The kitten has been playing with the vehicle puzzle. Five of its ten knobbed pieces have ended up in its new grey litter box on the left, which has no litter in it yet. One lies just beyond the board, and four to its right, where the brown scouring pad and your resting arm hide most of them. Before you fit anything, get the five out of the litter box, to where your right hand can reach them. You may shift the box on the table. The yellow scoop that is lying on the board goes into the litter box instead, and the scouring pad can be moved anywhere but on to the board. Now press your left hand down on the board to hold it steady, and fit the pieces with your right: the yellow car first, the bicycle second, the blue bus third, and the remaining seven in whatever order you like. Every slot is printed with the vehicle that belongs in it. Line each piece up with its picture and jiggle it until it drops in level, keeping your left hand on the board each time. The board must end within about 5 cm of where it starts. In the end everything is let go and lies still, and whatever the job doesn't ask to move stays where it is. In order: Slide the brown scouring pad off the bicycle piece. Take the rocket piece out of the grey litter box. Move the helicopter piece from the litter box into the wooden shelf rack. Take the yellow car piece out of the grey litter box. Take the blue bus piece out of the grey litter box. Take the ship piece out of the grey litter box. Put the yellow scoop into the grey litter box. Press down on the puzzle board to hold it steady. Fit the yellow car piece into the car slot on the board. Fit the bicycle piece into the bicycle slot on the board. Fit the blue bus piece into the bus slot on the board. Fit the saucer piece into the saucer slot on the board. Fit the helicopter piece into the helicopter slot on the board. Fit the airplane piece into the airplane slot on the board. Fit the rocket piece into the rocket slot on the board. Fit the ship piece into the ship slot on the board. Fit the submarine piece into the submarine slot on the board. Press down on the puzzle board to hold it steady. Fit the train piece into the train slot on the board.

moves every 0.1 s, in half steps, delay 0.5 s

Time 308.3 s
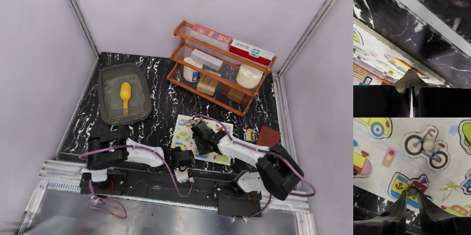C562 R530741331485593535593501536013 L505744333532585541416546470000

R498498502 L456554471479500514500
L456552471479500514500
L456554471479500514500
L456554471479500514500
R498498502 L456554471479500514500
